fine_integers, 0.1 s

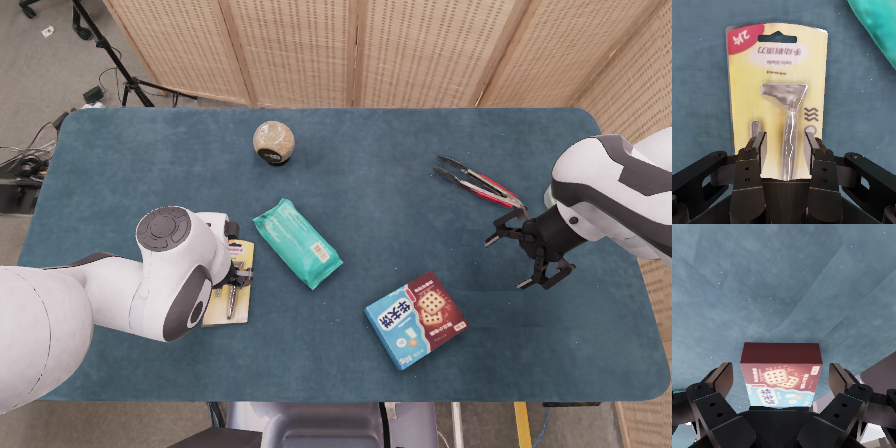R 467 -301 132, -29 40 -87, -81 -59 0, 85. L 395 241 40, -1 0 -100, 8 -100 0, 34. Camera 247 2 837, 36 3 -93, 10 -99 0
46708,-30116,13158,-25209,12828,6738,8479,39488,24085,4021,31386,1331,-107,3413

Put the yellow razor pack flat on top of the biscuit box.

46709,-30118,13172,-25207,12827,6738,8467,40284,24153,3220,31373,1352,18,3412
